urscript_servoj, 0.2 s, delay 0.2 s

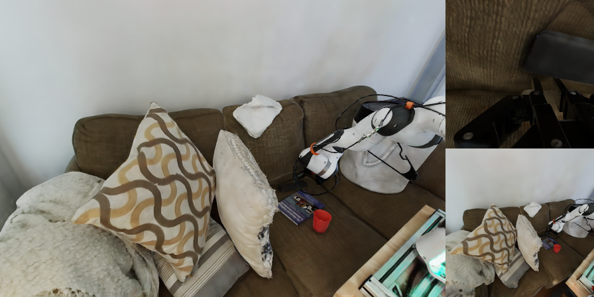R joints -32 91 17 -72 22 184 -61, 648 -227 11, 42 3 -91, -7 100 0, 18. Camera 63 743 873, 69 -47 -55, -52 -85 7
servoj([-0.5514, 1.5920, 0.2938, -1.2629, 0.3809, 3.2199, -1.0712])
rq_move(202)

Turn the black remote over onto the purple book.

servoj([-0.5939, 1.5557, 0.3144, -1.3441, 0.3751, 3.2447, -1.1086])
rq_move(203)
